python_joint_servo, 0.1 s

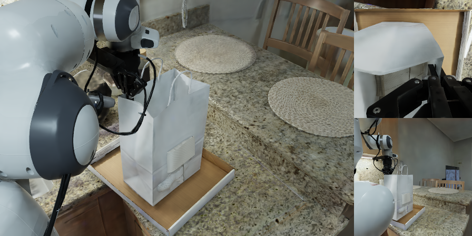R joints 13 -5 27 -110 3 104 34, 401 353 325, -2 -1 -100, -10 100 -1, 4. Camera -9 -300 867, 52 58 -62, 74 -67 0
arm.servo_j([0.228, -0.094, 0.468, -1.912, 0.050, 1.819, 0.597])
arm.gripper.move(0.004)

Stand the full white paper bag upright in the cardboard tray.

arm.servo_j([0.229, -0.108, 0.467, -1.963, 0.055, 1.880, 0.592])
